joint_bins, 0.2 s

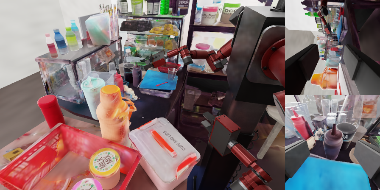R joints 125 -78 42 86 -9 -53 -132, 578 -305 178, 88 14 -45, 16 -99 0, 78. L joints -56 -45 154 -116 149 36 -52, 182 162 157, 60 -80 1, -3 -4 -100, 43. Camera 307 770 675, 22 -79 -57, -96 -26 -1

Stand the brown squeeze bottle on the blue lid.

128 124 130 114 114 144 136 255 128 128 128 128 128 128 128 136
